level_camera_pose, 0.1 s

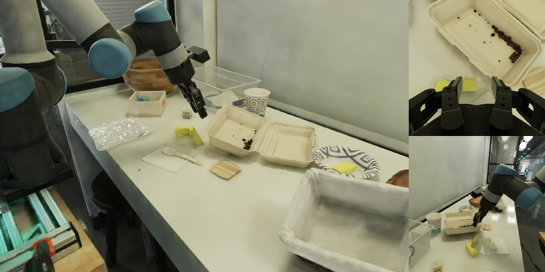R -25 295 751, 36 92 14, 40 -1 -92, 43. Camera 417, -1 45 89, 100 3 0
R494574438536592514540499408043

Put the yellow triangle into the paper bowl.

R492575438536592514540499408043
